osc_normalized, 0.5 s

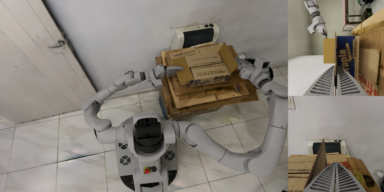R 381 -579 1005, 94 5 -35, 6 -100 1, 0. L 383 -252 941, 11 -99 3, 2 -3 -100, 3. Camera -195 30 1735, 46 -3 -89, -8 -100 -1

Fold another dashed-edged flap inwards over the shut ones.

[-0.024, 0.176, 0.056, 0.000, 0.000, 0.000, 1.00, 0.000, 0.000, 0.000, 0.000, 0.000, 0.000, 1.00]
